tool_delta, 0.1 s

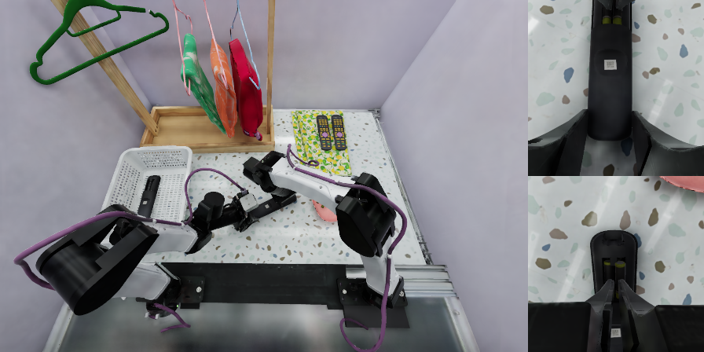R 81 660 268, 48 85 23, 43 1 -90, 4. L -35 683 213, 80 45 40, 46 -4 -89, 46. Camera 703, 0 88 47, 100 0 0

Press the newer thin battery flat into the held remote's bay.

R517503501501503499499 L500500500500500500454
